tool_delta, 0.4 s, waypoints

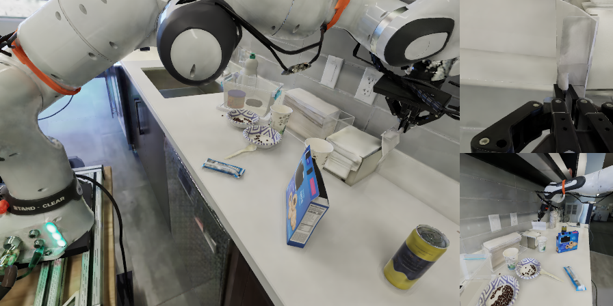R 494 265 586, 31 92 23, -58 -1 81, 9. Camera 497, 5 56 83, 100 -9 0

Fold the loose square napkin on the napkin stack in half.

R488499503499497499491
